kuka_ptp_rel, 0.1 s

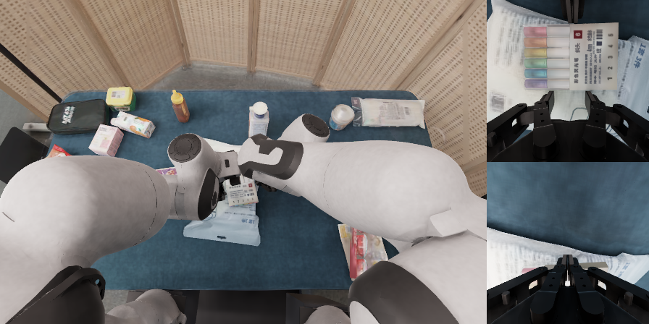R joints 18 14 6 -141 39 151 20, 415 -24 56, -11 31 -94, -97 -25 3, 1. L joints -11 4 -12 -157 -24 167 31, 387 98 62, 7 -14 -99, -97 -25 -3, 45. Camera 152 5 862, 37 3 -93, 9 -100 0

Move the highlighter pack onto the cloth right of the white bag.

R: PTP_REL {A1 0.04, A2 -0.58, A3 -0.12, A4 -0.10, A5 -0.40, A6 -0.45, A7 0.43}
R: GRIP(0.4)
L: PTP_REL {A1 -0.01, A2 -0.75, A3 0.08, A4 -0.08, A5 0.30, A6 -0.68, A7 -0.32}
L: GRIP(44.7)
